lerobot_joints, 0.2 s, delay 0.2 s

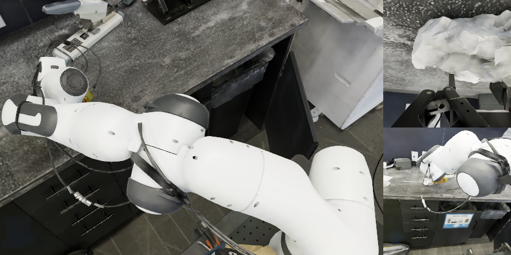R joints 42 67 -25 -66 78 173 -54, 837 312 56, 69 25 -68, -35 94 -1, 50. Camera 6 334 942, 42 -32 -85, -61 -79 0
{"j1.pos": 41.6, "j2.pos": 67.4, "j3.pos": -25.4, "j4.pos": -66.5, "j5.pos": 77.5, "j6.pos": 173.1, "j7.pos": -54.3, "grip.pos": 57}

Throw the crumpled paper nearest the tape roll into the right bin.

{"j1.pos": 49.0, "j2.pos": 54.7, "j3.pos": -30.5, "j4.pos": -88.0, "j5.pos": 69.9, "j6.pos": 165.6, "j7.pos": -47.9, "grip.pos": 57}
